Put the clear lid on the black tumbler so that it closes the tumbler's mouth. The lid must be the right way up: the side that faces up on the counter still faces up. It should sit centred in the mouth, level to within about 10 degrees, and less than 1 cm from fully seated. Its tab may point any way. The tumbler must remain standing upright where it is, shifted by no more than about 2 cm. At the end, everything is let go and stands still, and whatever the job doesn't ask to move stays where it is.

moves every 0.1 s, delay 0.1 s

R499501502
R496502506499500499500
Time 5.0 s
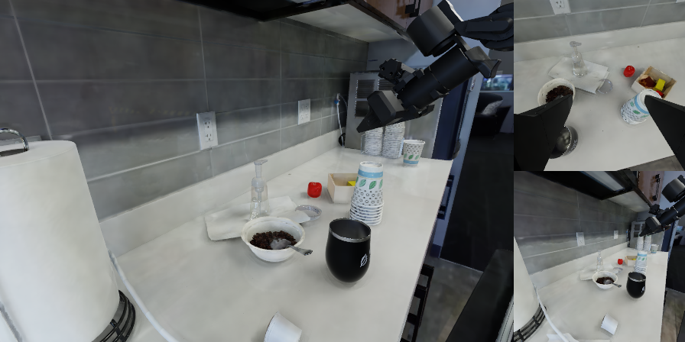C518 R561522395453564560579501561086

R491506513497500497500
R487509520495500496500
R484515526494500495500
R482521531493500494500
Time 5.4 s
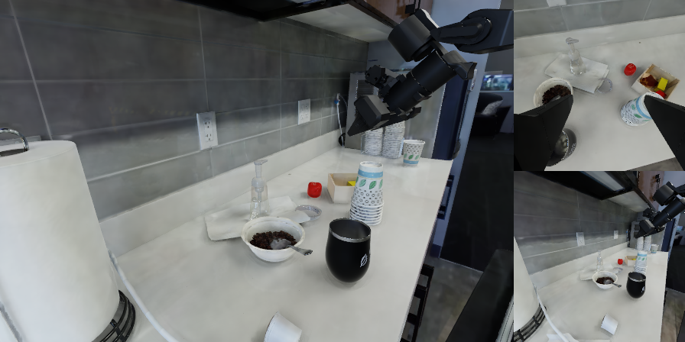C518 R558526401456570557579500561086

R480527535492500493500
R479533537491500492500
R480540538491500492500
R481546538490500492500
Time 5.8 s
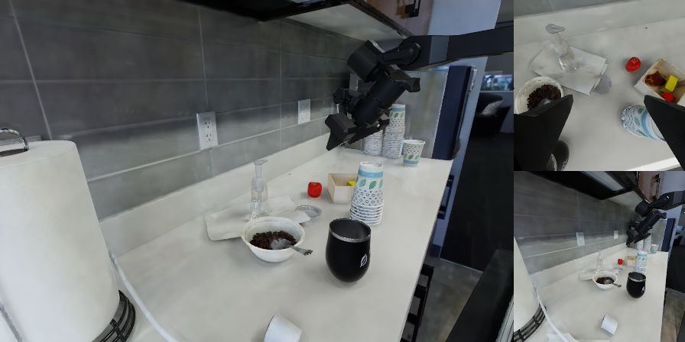C518 R550539415464580548580499561086

R483551537490500492500
R485554534490500493500
R487556530491500493500
R490555525491500493500
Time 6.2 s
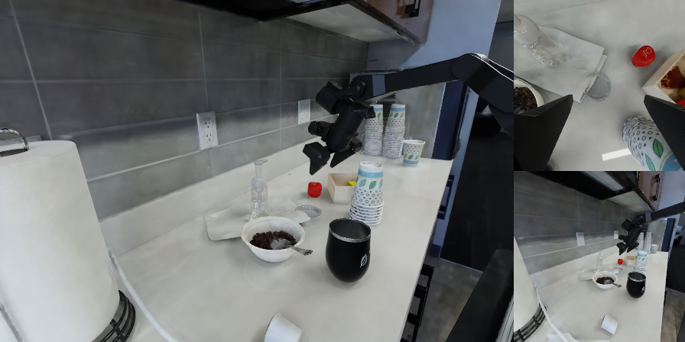C518 R544563430475591534580499560086

R492552521492500494500
R495547516493500495500
R497540512494500496500
R497530508496499498500
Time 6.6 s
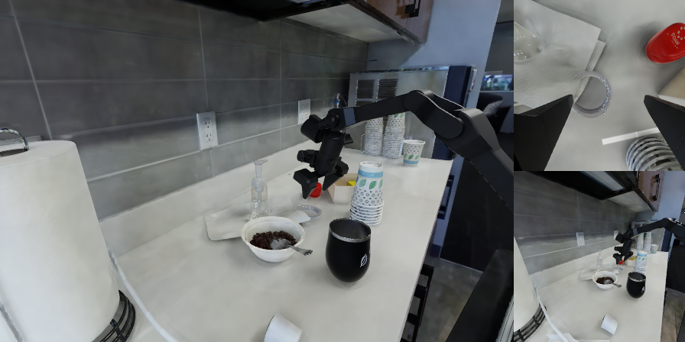C518 R542582436482595525580499560086

R499517505498500499500
R499506502
hold
hold
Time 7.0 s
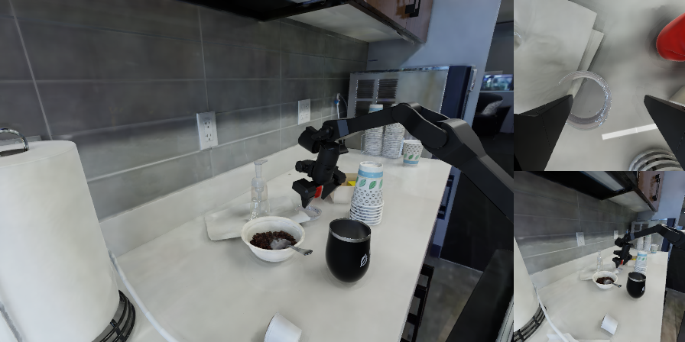C518 R542588438484596522580499560086

hold
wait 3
R500502500500499500460
R500505499500499500460
R501506499500500500460
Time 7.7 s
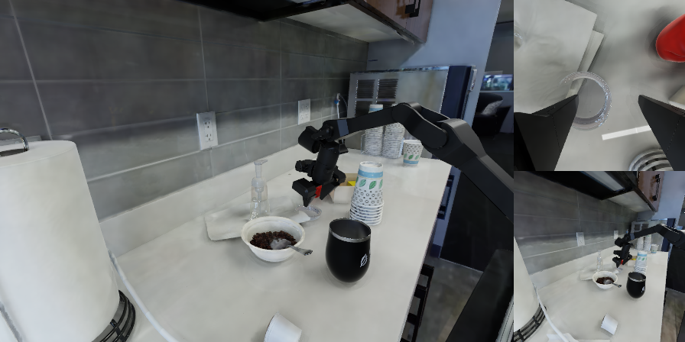C518 R542588438484596522580499561061

R501506499499500500474
R501505499499500500495
R501504499
R502506499
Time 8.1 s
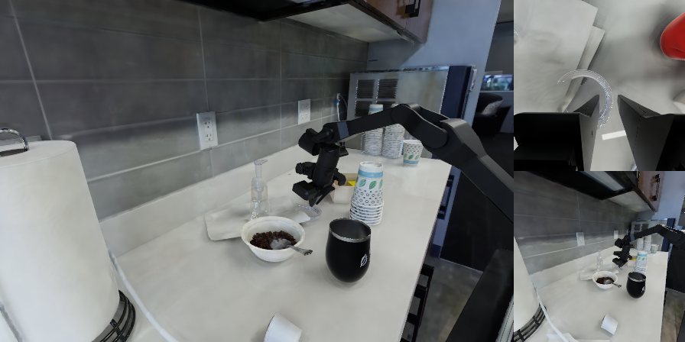C518 R542591437484596522579500561022

R501505499
R502506499
R502504499
R501505500
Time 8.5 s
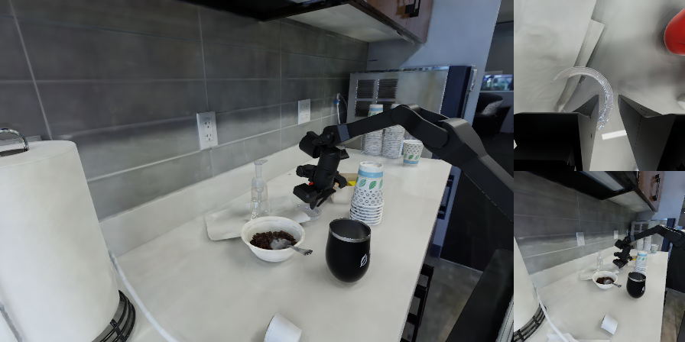C518 R543592437484596522579500561022

R501505500
R501504499
R501503499
R501502499
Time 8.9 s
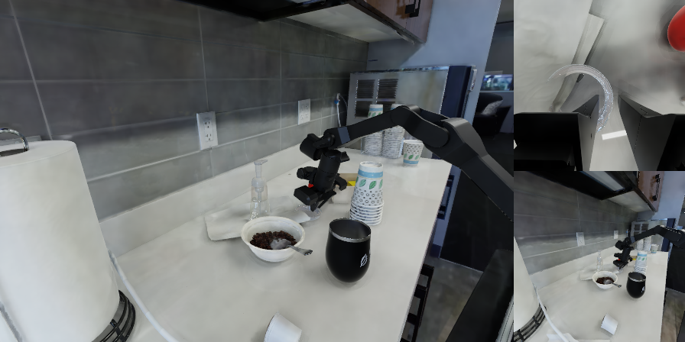C518 R543594437484596522579500561022

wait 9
R500502500
R500504500
R500503501
hold
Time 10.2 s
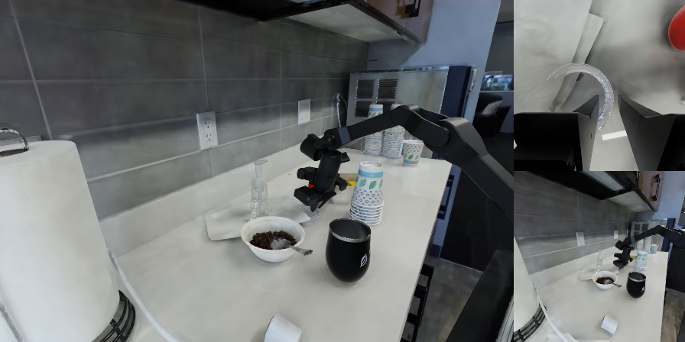C518 R543594437483596522579500561022

hold
hold
R501501500500500500477
R500501499500500500477
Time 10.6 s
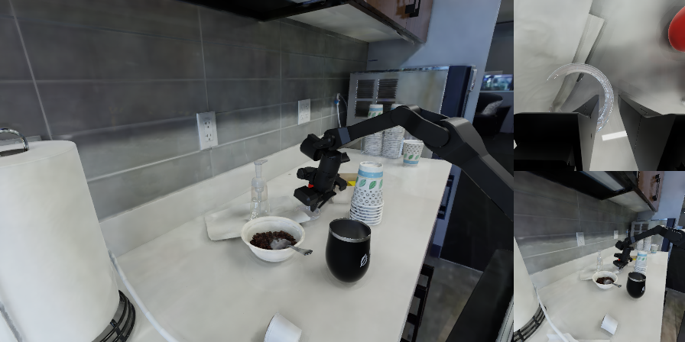C518 R543594437483596522579500561016

R500501499500500500491
R500501500500500499495
R501501500500501499495
R500500500500500500495
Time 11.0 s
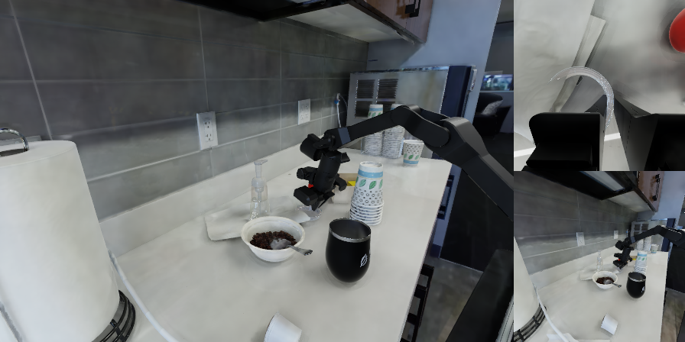C518 R543594437483596522579500561005

R504498503
R508494507
R510493509
R508492509
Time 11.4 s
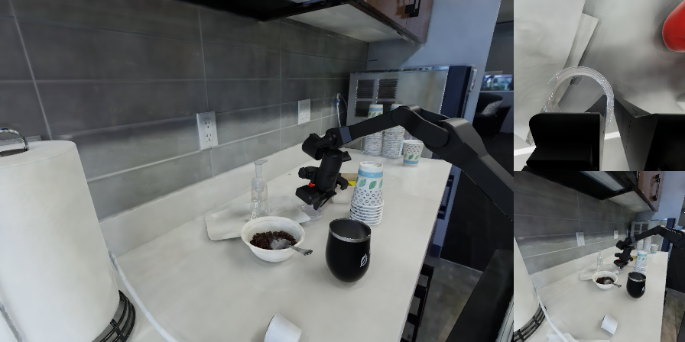C518 R546594439484596521580500561005

R503475502
R499460494
R496452486501498501495
R495453482502497501495
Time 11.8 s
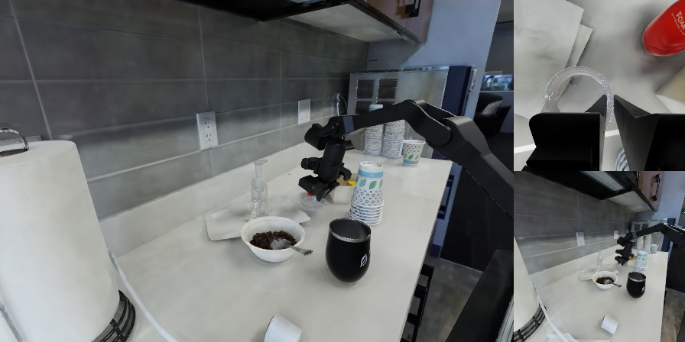C518 R547584438484596521579500561005

R495456478501497500495
R494457475501497500495
R494459472501497500495
R495461471500497501495
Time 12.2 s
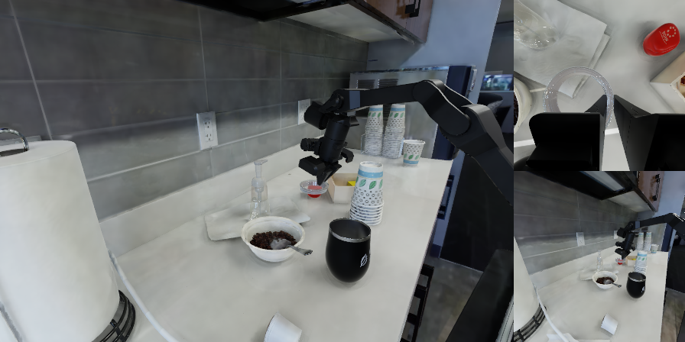C518 R544566428483596521576500565005

R496476483
R498489495
R500498501
R500498501
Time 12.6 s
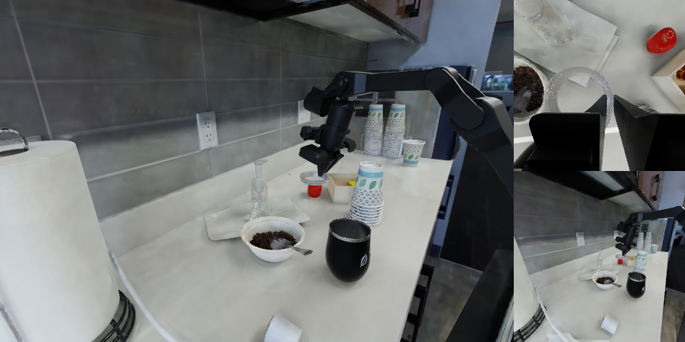C518 R543560423482596520575500567005

R500498500
R500498500
hold
R499498500
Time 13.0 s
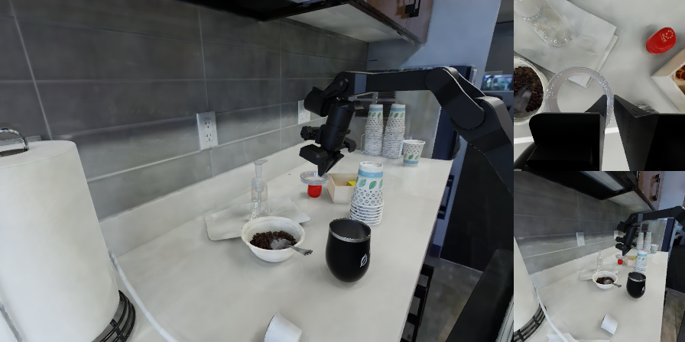C518 R543560423482596520575500567005

hold
hold
hold
hold
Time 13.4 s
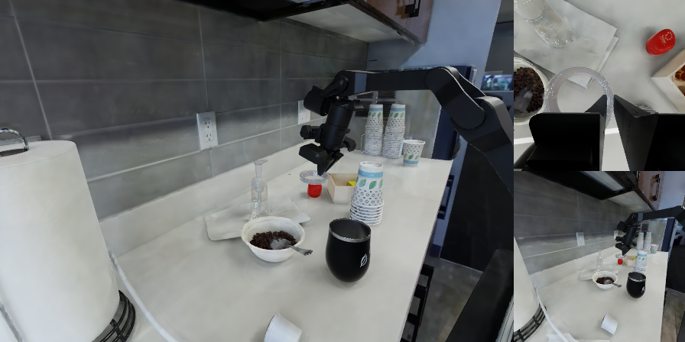C518 R543559423482596521575500567005

R499499497
R498497490501499500495
R496495478500497500495
R495493467500496500495
R496493457500495500495
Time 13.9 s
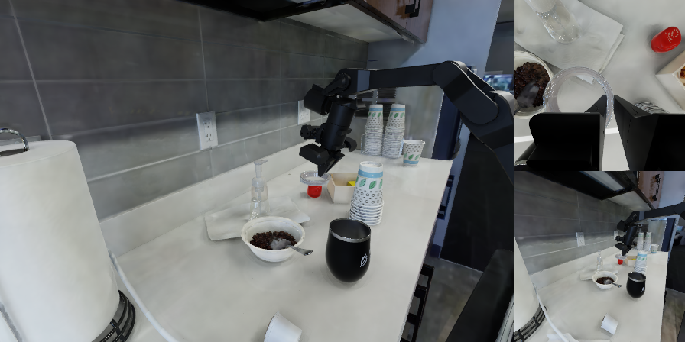C518 R542558417481596520573500569005

R498494451500494500495
R501497446500493500495
R506500443500492499495
R510503443500493500495
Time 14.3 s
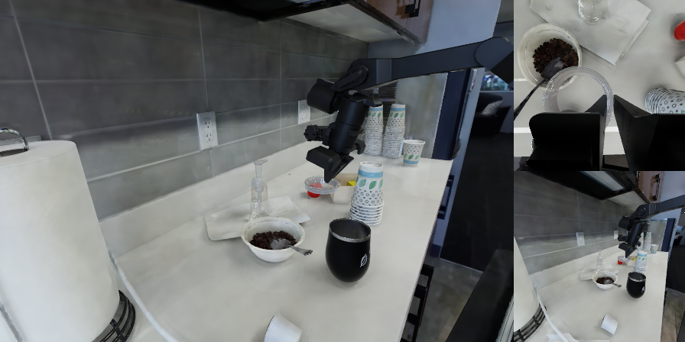C518 R542555397479596518566500575005

R513507446500493500495
R515509451500494500495
R516511456499494500495
R515511465500495500495
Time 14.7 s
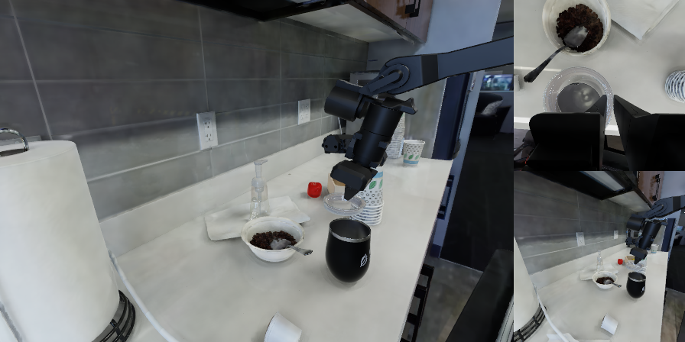C518 R547557376478596516559500581005

R512509474500496500495
R508505485
R503502494
hold
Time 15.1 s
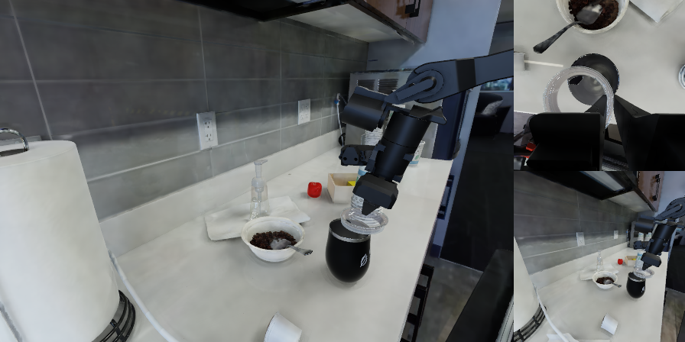C518 R551560367477596515555500584005

hold
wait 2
R498502504
R496505508
R496506509
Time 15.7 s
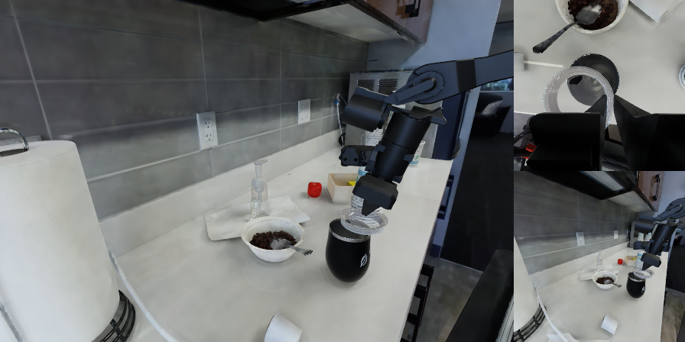C518 R551561368477596515555500583005

R495505508
R496505507
R496504506
R497503506
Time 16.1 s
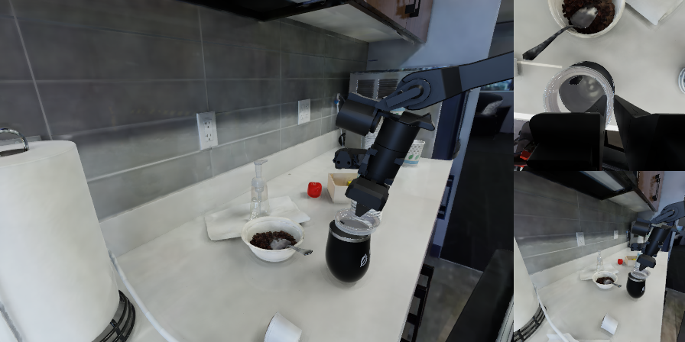C518 R549563371477596516556500583005

R497503505
R497503505
R498503504
R499504502
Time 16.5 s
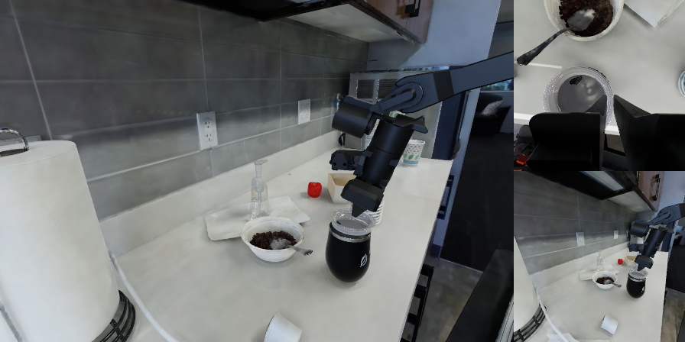C518 R548564373477596516556500583005

R499504501
R500506500
R500505500
R500505500
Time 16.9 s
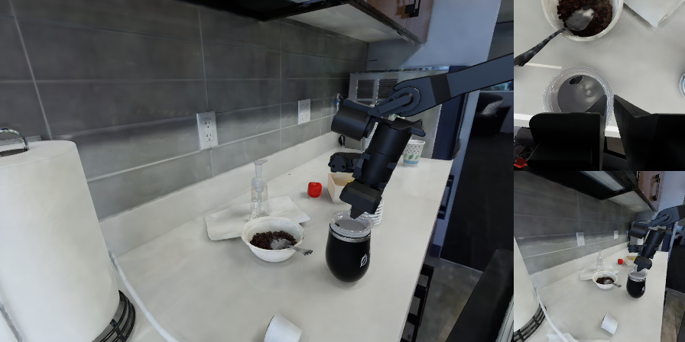C518 R548566373477596516556500583005

R500505499
R500506499
R500506500
R500505500
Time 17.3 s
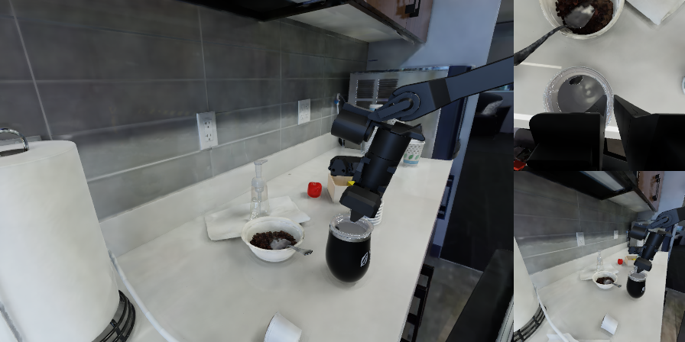C518 R548567373477596516556500583005

R500505500
R500503500
R500503499
R501502499
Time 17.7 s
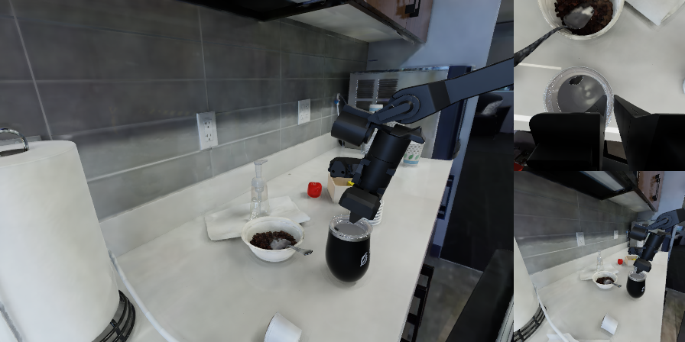C518 R548568374476596516556500583005

R501502499
R500502499
R500502499
hold
R501502500
R501501500500500499527
R501500499500500499527
R500498499500500500522
R500497500
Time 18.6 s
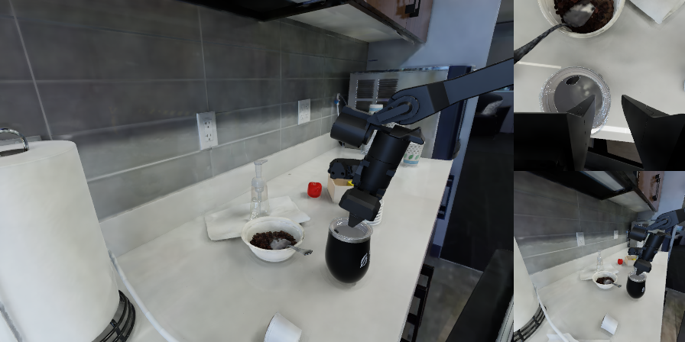C518 R548569373477596516555499583031

R505480496
R511464492501500502500
R518459488502500504500
R523464485503500504500
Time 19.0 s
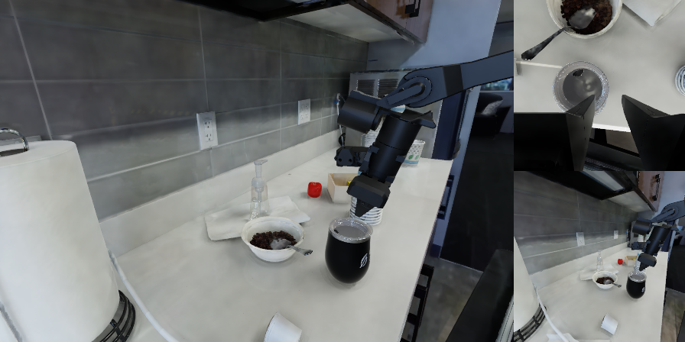C518 R551560371476596516555500583031

R515479491502500502500
R506492497
hold
hold
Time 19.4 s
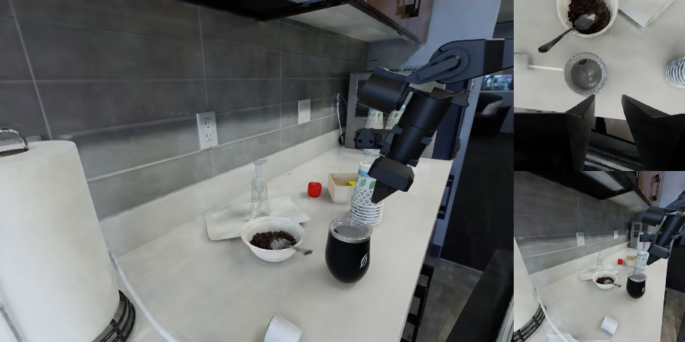C518 R556553368474595518556500583031

hold
hold
hold
hold
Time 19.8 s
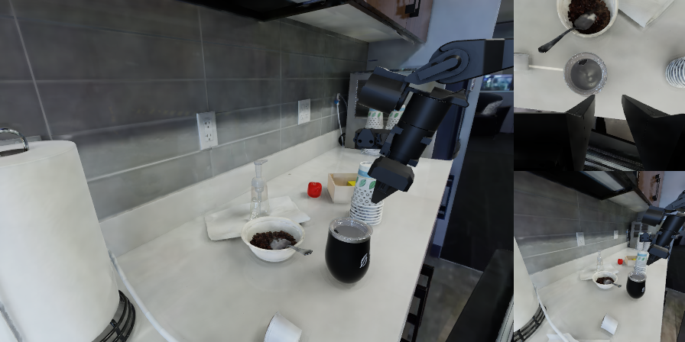C518 R556552368474595518556500583031

hold
hold
hold
hold
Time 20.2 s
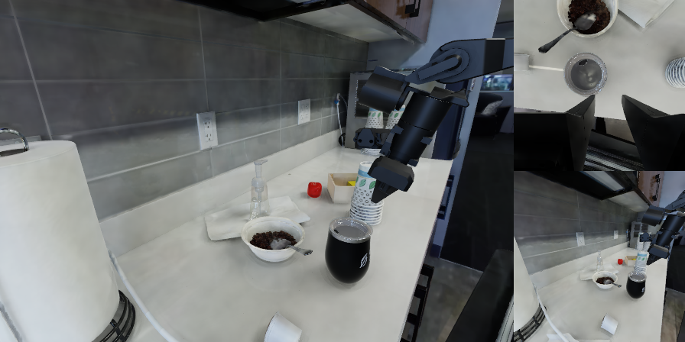C518 R556552368473595518556500583031

hold
hold
hold
hold
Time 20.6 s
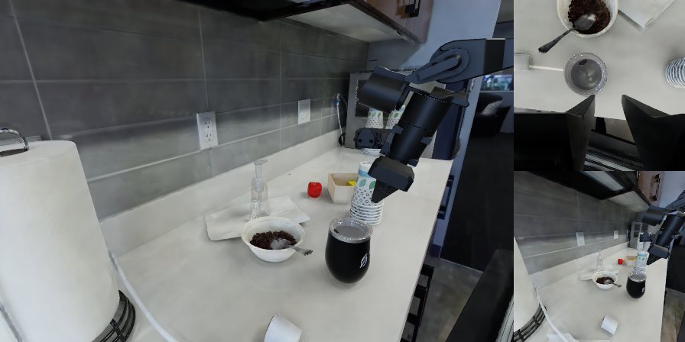C518 R556552368473595518556500583031

done
